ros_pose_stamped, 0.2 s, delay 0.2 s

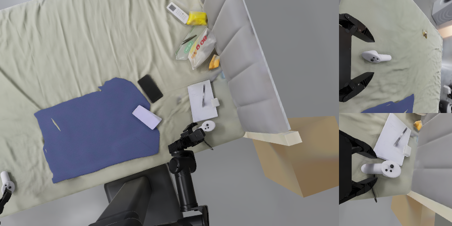R 243 -505 25, 14 -63 -77, -98 -21 -1, 66. L 272 627 82, 62 11 -78, 17 -99 -1, 94. Camera 331 -357 1195, 5 -1 -100, -32 -95 0
right_pose: {position: {x: 0.2434, y: -0.5047, z: 0.0251}, orientation: {x: 0.731, y: -0.591, z: 0.267, w: 0.212}}
right_gripper: {position: 0.0656}
left_pose: {position: {x: 0.2717, y: 0.6268, z: 0.0819}, orientation: {x: -0.940, y: -0.080, z: -0.330, w: 0.032}}
left_gripper: {position: 0.0944}

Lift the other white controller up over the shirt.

right_pose: {position: {x: 0.2420, y: -0.5034, z: 0.0242}, orientation: {x: 0.732, y: -0.590, z: 0.264, w: 0.214}}
right_gripper: {position: 0.0628}
left_pose: {position: {x: 0.2696, y: 0.6265, z: 0.0806}, orientation: {x: -0.941, y: -0.082, z: -0.327, w: 0.030}}
left_gripper: {position: 0.0943}
